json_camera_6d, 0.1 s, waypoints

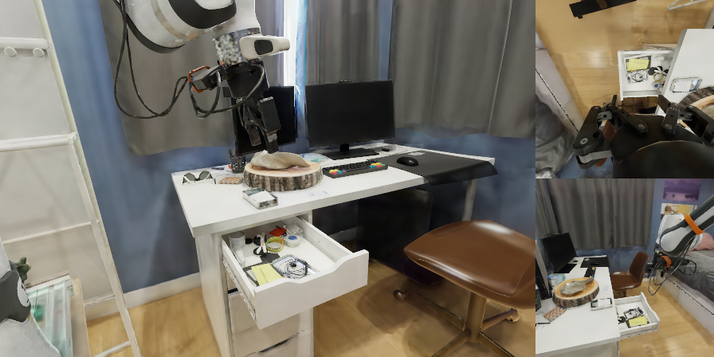R -7 -62 565, 23 90 37, -40 -26 88, 87. Camera 343, -6 -96 -28
{"arm": {"position": [-0.007, -0.062, 0.565], "rotation": [-0.886, 0.351, -0.302, -0.402, -0.262, 0.877], "gripper": 0.087}}

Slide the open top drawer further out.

{"arm": {"position": [0.040, 0.012, 0.583], "rotation": [-0.871, 0.389, -0.300, -0.420, -0.274, 0.865], "gripper": 0.087}}
